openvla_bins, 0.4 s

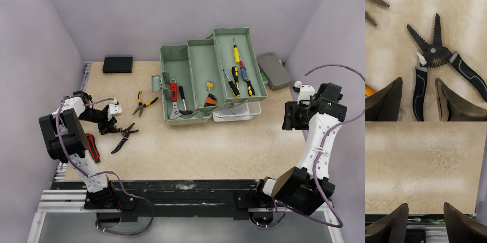R 418 16 856, -1 1 100, 100 0 1, 46. L -313 18 1039, 67 20 72, 25 85 -47, 46. Camera 972, 0 -48 -88

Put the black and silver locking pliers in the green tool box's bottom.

128 128 128 128 128 128 131 129 136 143 128 128 128 127
